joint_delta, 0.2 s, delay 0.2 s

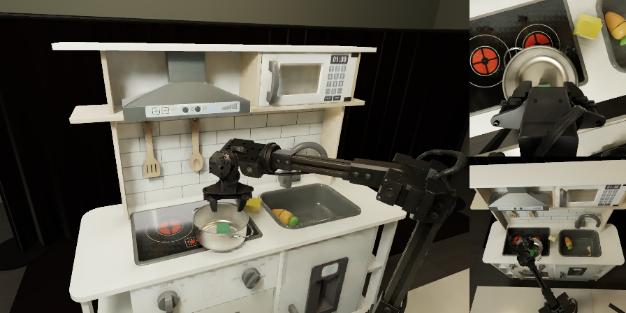R joints 30 -6 12 -21 68 54, 296 112 93, 40 -13 -91, -33 -95 0, 41. Camera -183 323 416, 84 -40 -38, -42 -91 2

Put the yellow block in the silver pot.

R354593361596595413510
